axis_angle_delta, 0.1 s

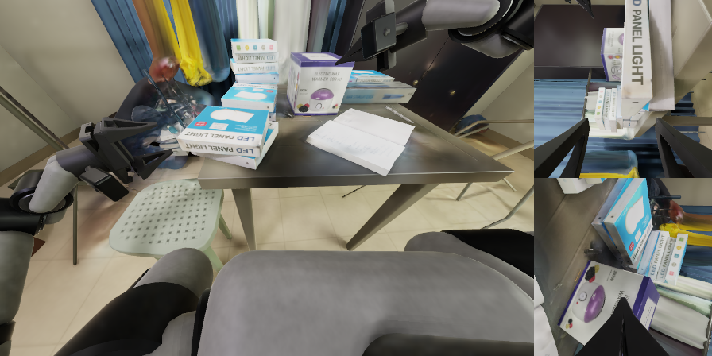R 493 -105 175, 57 65 -50, 34 37 86, 0. L 334 287 65, 62 -79 1, 0 -1 -100, 61. Base. Camera 63 61 233, 70 0 -72, 1 -100 0

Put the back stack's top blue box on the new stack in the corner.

right position: 0.0 0.0 0.0
left position: 2.9 0.0 1.7; rotation: -0.18 0.49 0.85 1.0; gripper: 6.3
base: 0.0 0.0 0.1
